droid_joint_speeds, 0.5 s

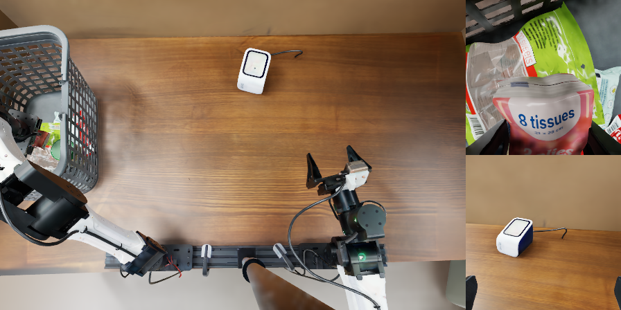R joints 5 2 1 -1 -6 1, 244 -212 192, 98 18 -4, 18 -98 -3, 104. L joints 45 116 102 -58 -2 -31, 323 588 141, 21 25 -94, 96 -26 14, 51. Camera 26 33 893, 30 0 -95, -1 -100 0

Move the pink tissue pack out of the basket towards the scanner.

[0.00, 0.00, 0.00, 0.00, 0.00, 0.00, 0.00, -0.09, -0.44, 0.07, -0.11, -0.01, 0.04, 0.55]
